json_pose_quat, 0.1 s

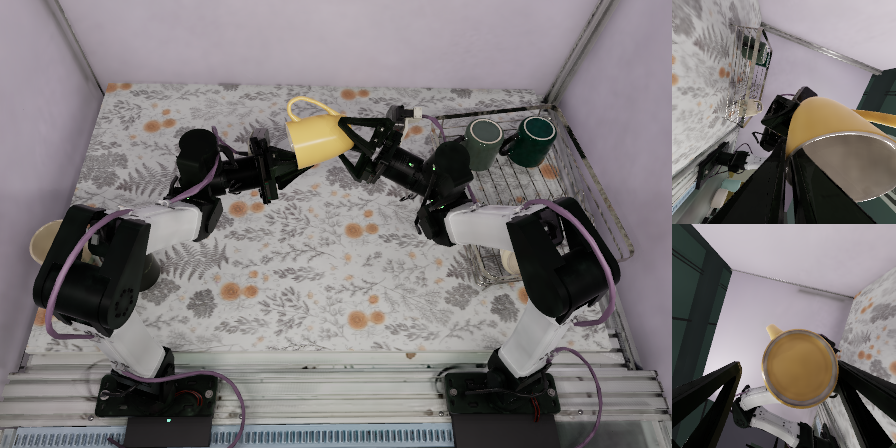R 365 -10 292, 40 89 21, 30 9 -95, 93. L 348 51 244, 28 -96 -1, 31 8 95, 6. Camera -187 37 939, 51 -5 -86, -1 -100 4
{"right": {"position": [0.365, -0.010, 0.292], "rotation": [0.736, -0.625, 0.059, -0.252], "gripper": 0.093}, "left": {"position": [0.348, 0.051, 0.244], "rotation": [0.703, 0.678, 0.212, -0.016], "gripper": 0.006}}

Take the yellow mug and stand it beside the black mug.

{"right": {"position": [0.368, -0.032, 0.272], "rotation": [0.715, -0.654, 0.087, -0.232]}, "left": {"position": [0.338, 0.074, 0.241], "rotation": [0.674, 0.724, 0.147, 0.010], "gripper": 0.000}}
